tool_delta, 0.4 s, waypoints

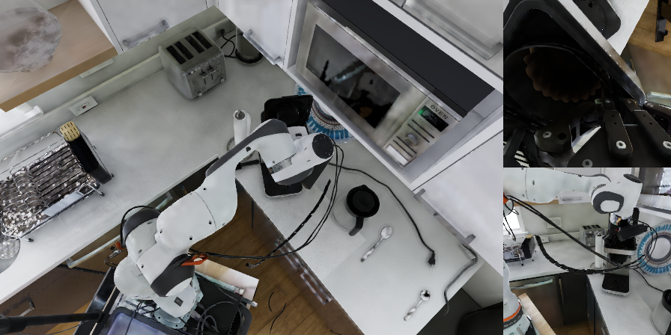R 101 994 467, -24 92 30, -60 10 -79, 8. Camera 1513, 0 91 41, 100 0 0

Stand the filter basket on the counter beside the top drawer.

R498497504502501499492
